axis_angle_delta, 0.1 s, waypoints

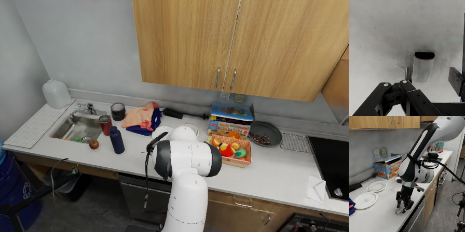R 538 214 27, 11 41 -91, -96 27 1, 55. Camera -143 -23 1122, 72 16 -67, 22 -98 0

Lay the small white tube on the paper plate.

position: 1.0 0.3 -0.8; rotation: -0.42 -0.83 0.37 0.6; gripper: 5.6
